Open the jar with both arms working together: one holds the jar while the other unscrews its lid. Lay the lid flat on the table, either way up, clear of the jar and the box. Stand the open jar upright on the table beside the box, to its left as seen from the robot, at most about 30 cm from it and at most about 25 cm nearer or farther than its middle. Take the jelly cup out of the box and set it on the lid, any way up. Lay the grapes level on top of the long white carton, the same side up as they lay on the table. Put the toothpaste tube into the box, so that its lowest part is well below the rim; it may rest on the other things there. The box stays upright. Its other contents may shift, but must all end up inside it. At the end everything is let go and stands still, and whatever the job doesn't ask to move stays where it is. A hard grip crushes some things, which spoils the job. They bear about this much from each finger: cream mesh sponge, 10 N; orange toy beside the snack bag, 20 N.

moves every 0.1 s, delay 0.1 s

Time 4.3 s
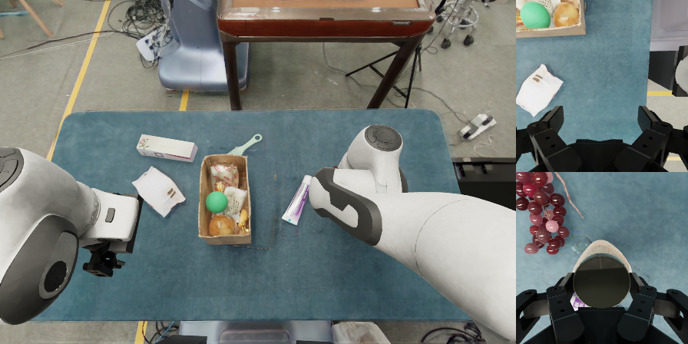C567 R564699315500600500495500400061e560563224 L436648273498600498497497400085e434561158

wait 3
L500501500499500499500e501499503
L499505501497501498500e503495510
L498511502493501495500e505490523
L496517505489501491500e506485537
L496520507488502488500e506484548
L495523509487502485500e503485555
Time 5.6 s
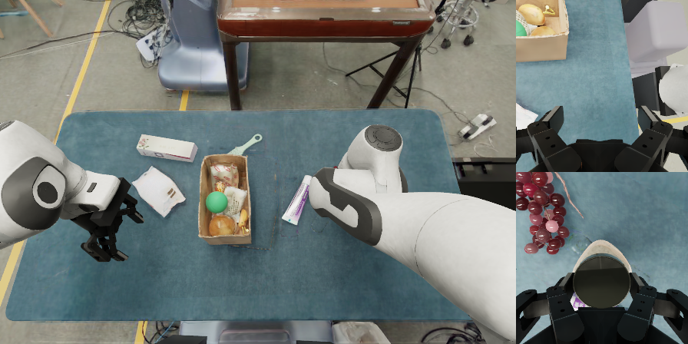C567 R564699315500600500495500400061e560563224 L433666276534589469486472405085e433554192

L491535517496496472500e472513570
L489536518499495472500e466520566
L486536518502493472500e461527560
L486536518505491473500e456532552
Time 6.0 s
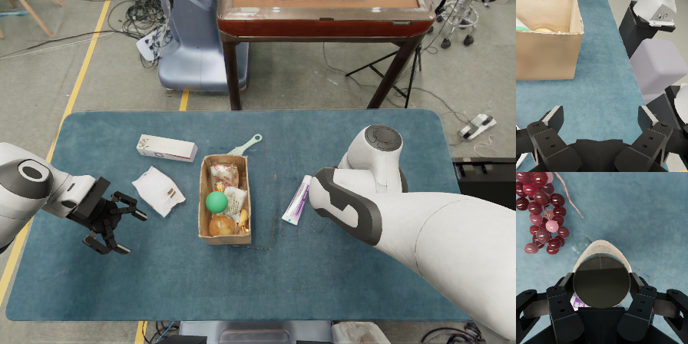C567 R564699315500600500495500400061e560563224 L428682282569566468481474405085e421560220

L485537516506490476500e457536543
L485535515507489479500e458538535
L484531514509489481500e461537526
L486527511509489485500e466534518
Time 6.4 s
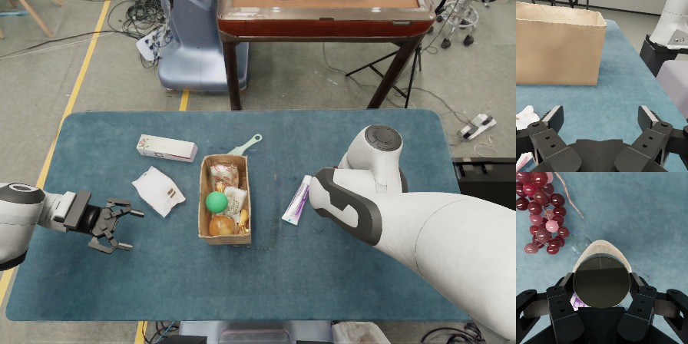C567 R564699315500600500495500400061e560563224 L422697288591540486490489401085e404575237

L489523508507491489500e473528512
L492516506505493492500e481521508
L496508505503496495500e489513505
L498503503e497505502
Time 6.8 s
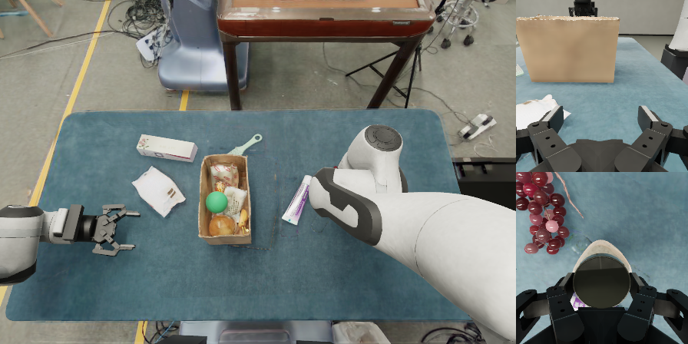C567 R564699315500600500495500400061e560563224 L417706291597525502502499400085e393585242

hold
hold
hold
hold
